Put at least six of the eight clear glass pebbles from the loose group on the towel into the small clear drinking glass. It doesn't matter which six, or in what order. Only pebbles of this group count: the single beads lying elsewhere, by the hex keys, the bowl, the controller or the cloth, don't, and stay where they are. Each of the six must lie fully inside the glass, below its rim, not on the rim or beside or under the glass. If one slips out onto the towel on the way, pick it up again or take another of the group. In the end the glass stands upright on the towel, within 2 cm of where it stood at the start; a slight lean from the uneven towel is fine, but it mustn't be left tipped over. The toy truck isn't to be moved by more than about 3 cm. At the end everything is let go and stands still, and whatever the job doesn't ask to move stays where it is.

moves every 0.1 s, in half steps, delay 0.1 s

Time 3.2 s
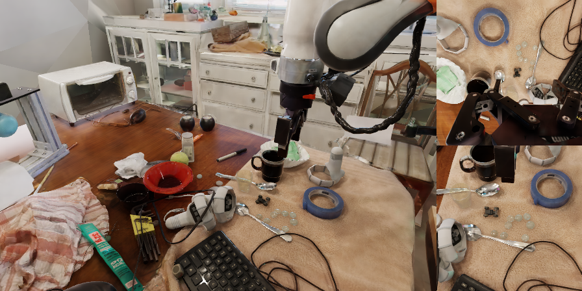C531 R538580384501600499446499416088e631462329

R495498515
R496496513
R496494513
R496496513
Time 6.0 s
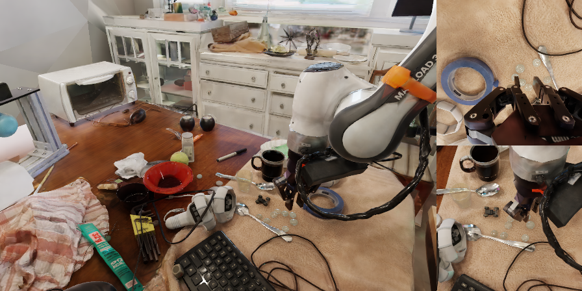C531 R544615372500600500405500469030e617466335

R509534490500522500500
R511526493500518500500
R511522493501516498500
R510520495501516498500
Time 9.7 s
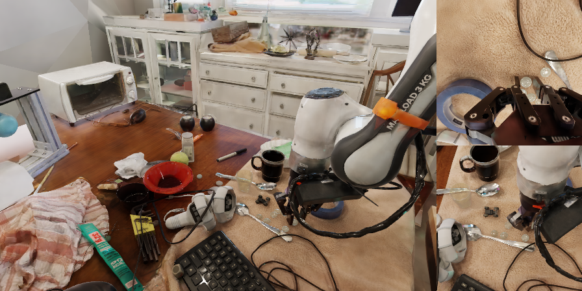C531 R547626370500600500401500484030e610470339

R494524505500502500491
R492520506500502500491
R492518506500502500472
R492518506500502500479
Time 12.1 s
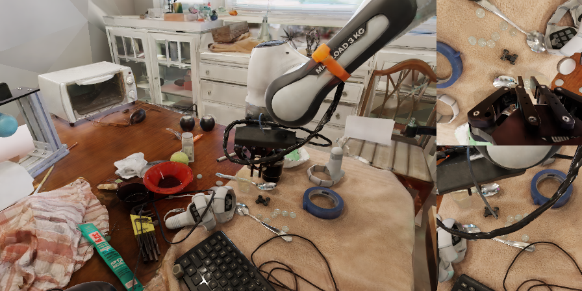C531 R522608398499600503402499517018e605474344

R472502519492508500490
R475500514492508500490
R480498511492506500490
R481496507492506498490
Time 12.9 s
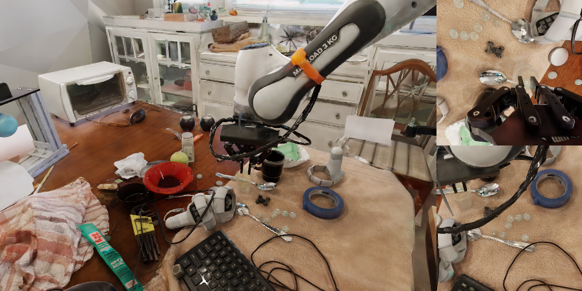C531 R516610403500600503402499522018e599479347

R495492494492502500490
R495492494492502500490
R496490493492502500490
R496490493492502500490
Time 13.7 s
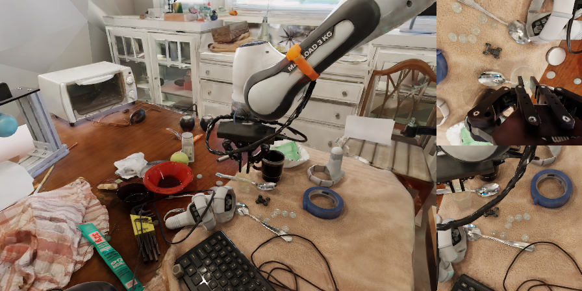C531 R515609404500600500403500525018e599480348

hold
hold
hold
hold
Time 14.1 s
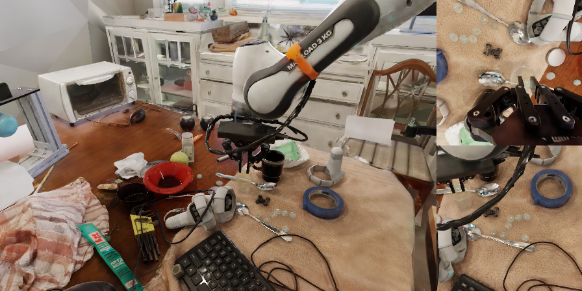C531 R515609403500600499403500524018e599480348

R502506501
R502514501
R502518501
R500522500
R498520501
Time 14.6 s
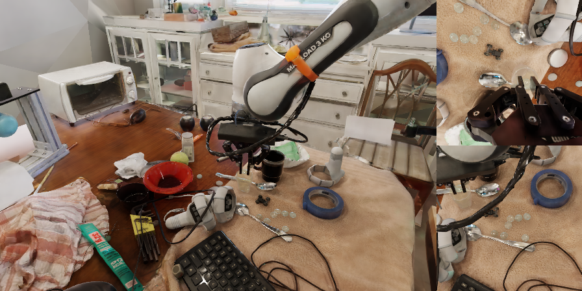C531 R516611403501600499403501524018e598480348

R495516503
R494512505
R492508506
R494492505503500503514
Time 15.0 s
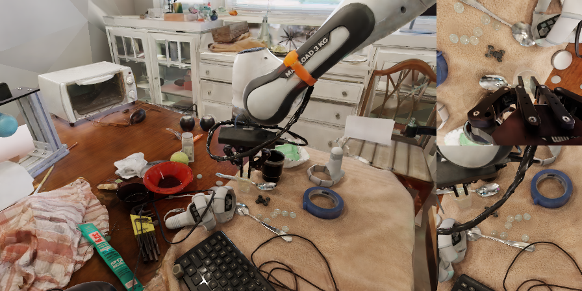C531 R516613403502600498403502524018e597481349

R497476503
R504460493503506503500
R514444479503510503495
R535450452502516501500
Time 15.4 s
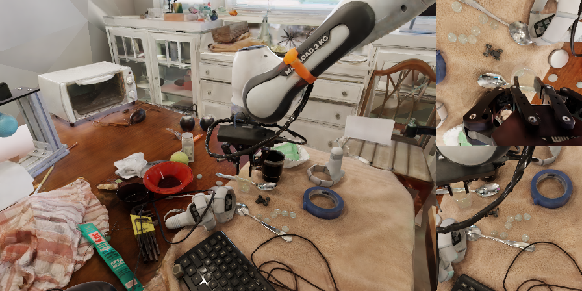C531 R515612403501600499403501524032e598481349

R553458426502522501500
R560468416502522501508
R568488412502522501508
R569504414504524501505
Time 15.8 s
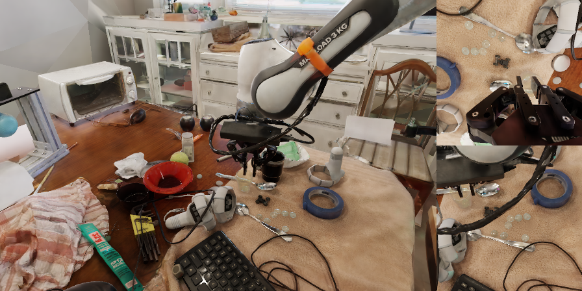C531 R519607395501600498405502531026e603476344

R568516418506524502500
R564534425505524504500
R557542435507522504500
R549544446507520504500
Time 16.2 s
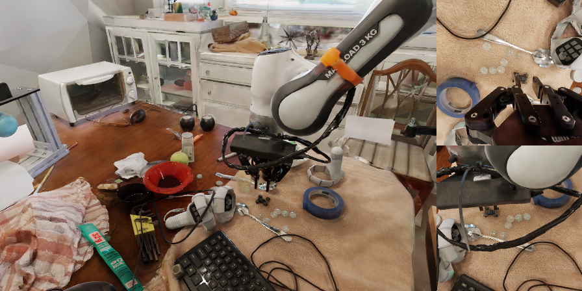C531 R527611384502600497408503540028e606472340

R540536458505518504500
R529530471505516504500
R520526483505514504500
R511524491505512504500
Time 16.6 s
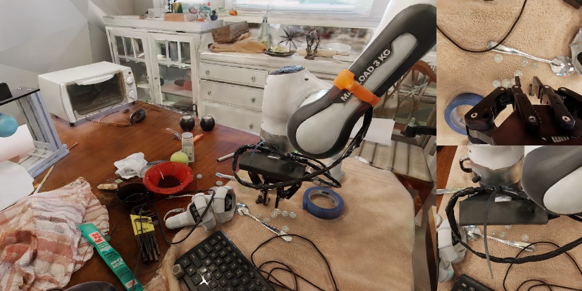C531 R532617378502600497411503545028e606472339

R508524494505510504500
R506522495505510504500
R504522495505508504500
R504520495505508504500
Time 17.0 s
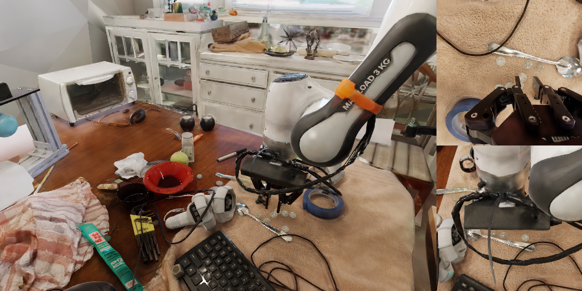C531 R533621377501600498413502548028e605473340

R504520495503508503500
R503516497503508503500
R502510499503508503500
R501506498505506504500
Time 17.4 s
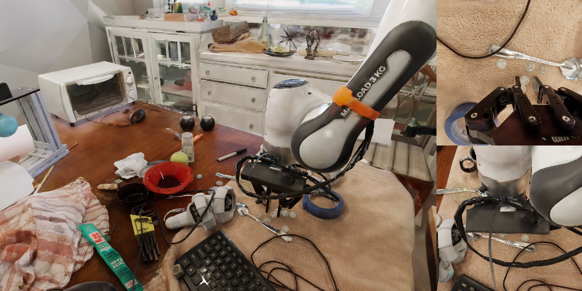C531 R533624376502600498413503550028e603474340

R500502500505506504500
R500500500505506504500
R500500500505506504500
hold
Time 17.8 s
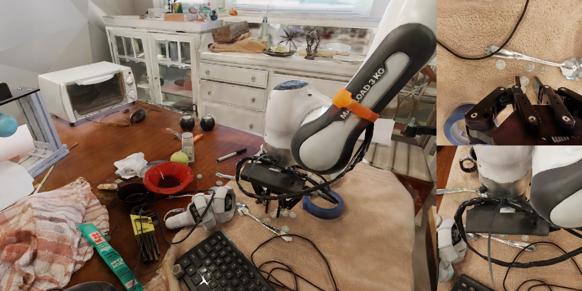C531 R533624376501600498414502551028e603474340

R505500497
R504498499
R504496501
R501494502
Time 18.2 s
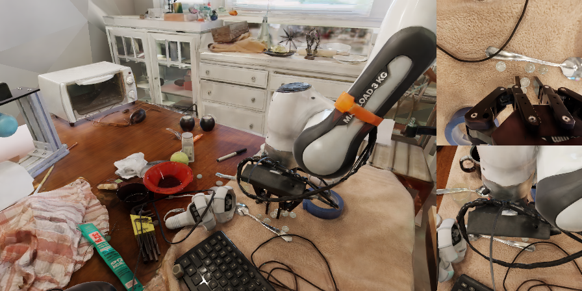C531 R533625376500600500415500553028e603474339

R501494502
R502494501
R500494500
R498502499
R498510499
R498514499
R498518499
R498522499
R496524499
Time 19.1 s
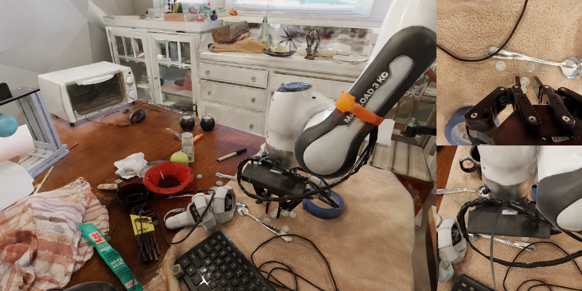C531 R533625376500600500415500552028e603474339

R496526501
R496528501
R496528501
R494528500
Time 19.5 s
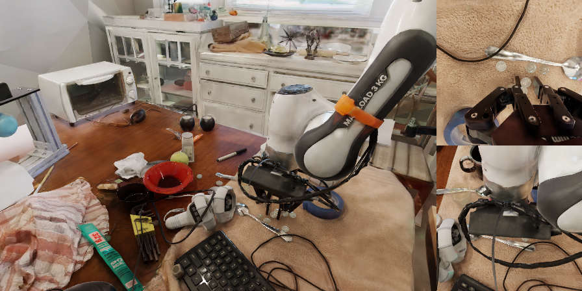C531 R534626376500600500415500552028e602474340

R494524500498498499490
R494522500498498499490
R494522500498498499474
R496524499499498498482
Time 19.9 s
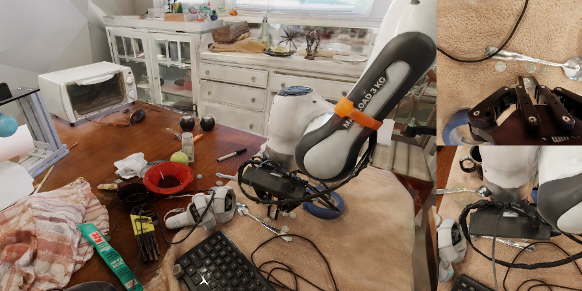C531 R534627376499600500415499552018e602475340

R496524499499498498483
R496524499499498498483
R499502498499498498483
R501482496
R498454499
R497426503
R483398522
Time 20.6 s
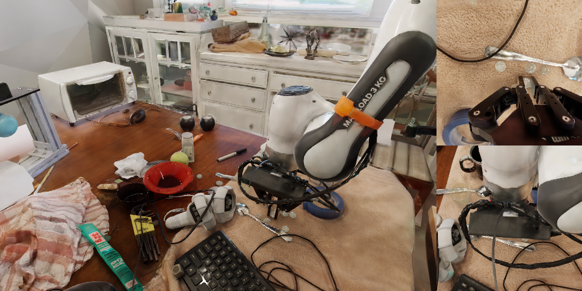C531 R533626376499600500415499552017e602474339

R473378542
R463390562
R459414574
R462442572
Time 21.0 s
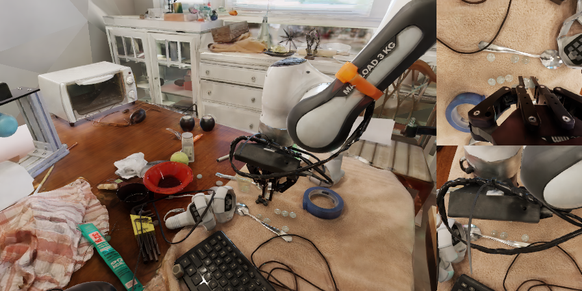C531 R528612382499600500415499553017e607471338

R461470574
R460490572
R457504567
R460510557
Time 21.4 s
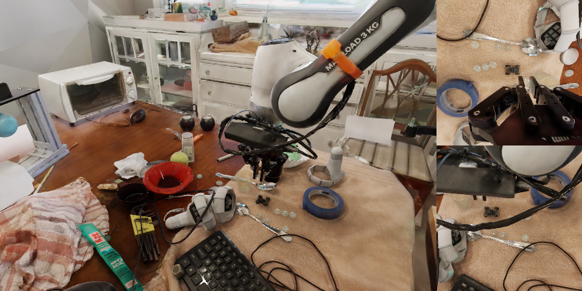C531 R523606392499600501415498553016e607472340

R465512548
R470512537
R474510530
R478506525
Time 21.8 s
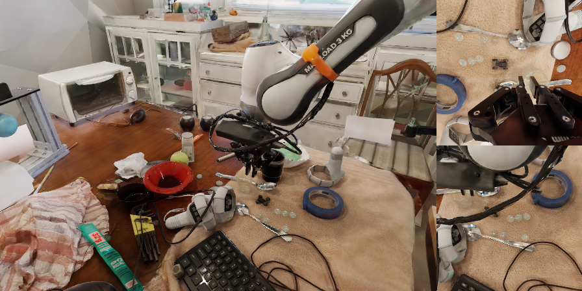C531 R519608398499600502415498553016e602476343

R481504522
R482502520
R484502518
R484502518494498500490
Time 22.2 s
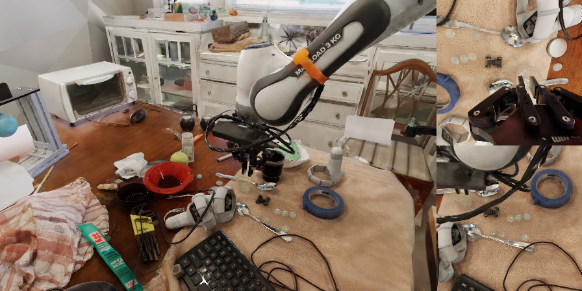C531 R517609401500600502415499552016e599478345

R488500513494498500490
R489498507494498500490
R491496502494498498490
R492496500494498498490
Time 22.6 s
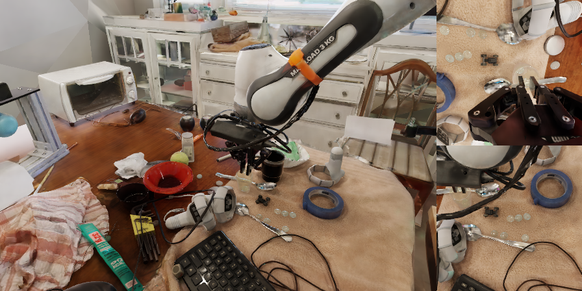C531 R516610403500600502415498552016e598479346

R494496500
R496498501
hold
hold
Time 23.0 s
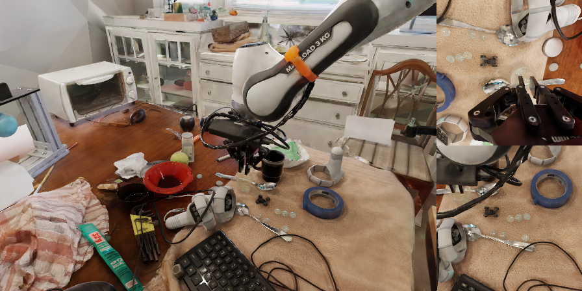C531 R515610403500600500414500552016e598480346

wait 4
R502504501
R502512501
R502518501
R502522501
R500520500
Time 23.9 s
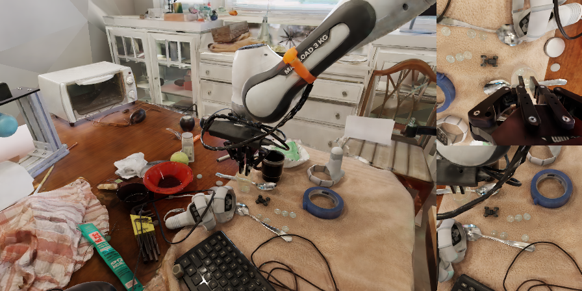C531 R516611403501600499414501552016e597480347

R498518501
R495512503
R493508504
R495492503503500505514
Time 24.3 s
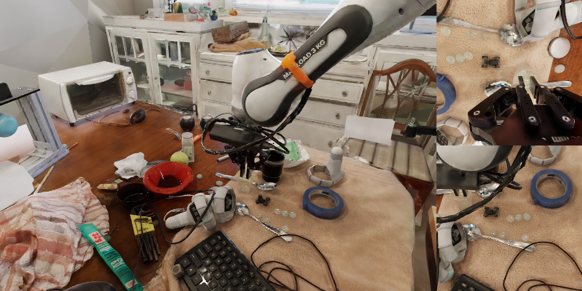C531 R516613403502600499414502552016e596481347

R498478501
R505462489
R516448475501500504495
R536454448
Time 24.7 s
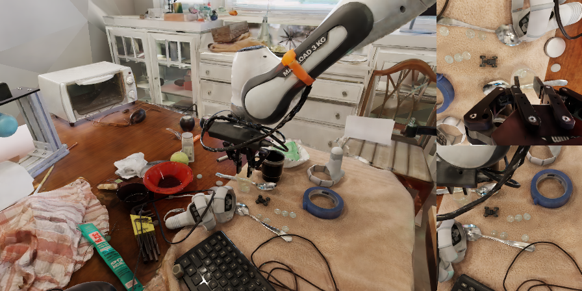C531 R515612403501600499414501552031e597481347

R554458422
R559466413500500500510
R566478405502502501510
R568488405504504501507
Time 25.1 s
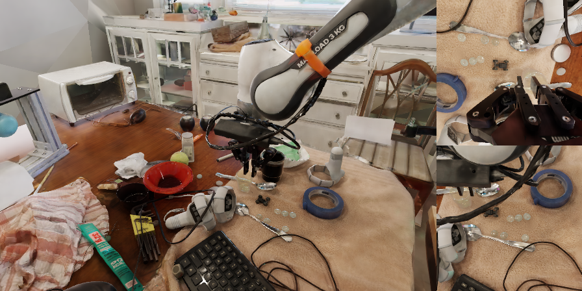C531 R519607396501600498414502551025e602476343

R569496408505504504500
R570508410505504504500
R570514412507502504500
R567518415507502504500
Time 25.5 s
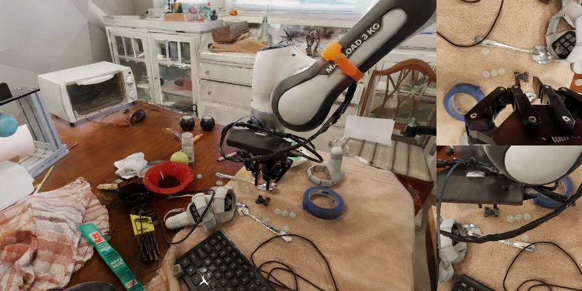C531 R526608385502600497414503551029e607471339

R563528423507502504500
R556534431507502504500
R549534441507502504500
R539530451505502504500
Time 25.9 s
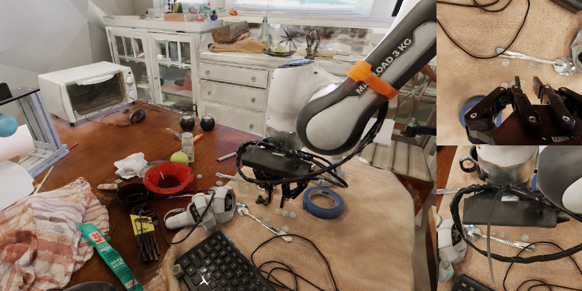C531 R535614373502600497414503551029e610469336

R530526463505502504500
R520522475505502504500
R514522481505502504500
R508522486505502504500
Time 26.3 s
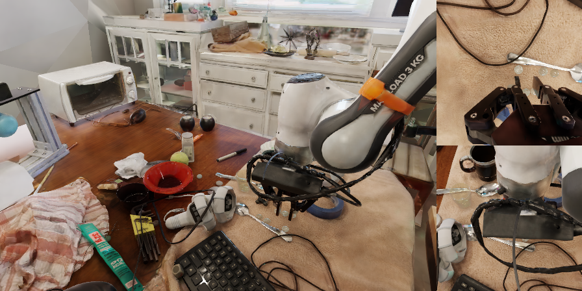C531 R538619369502600497414503551029e610469335

R506522487505502504500
R504522487505502504500
R504522487505504504500
R502520486505504504500
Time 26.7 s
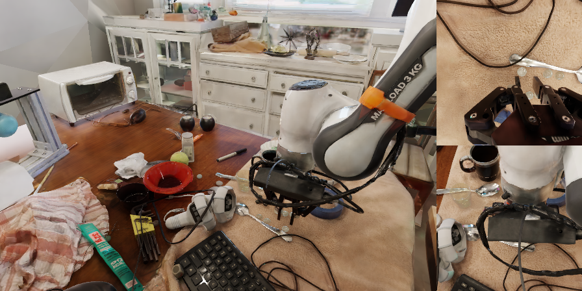C531 R540622368502600498414503551029e608470336

R501516488505502504500
R501510490
R501504490
R500502492
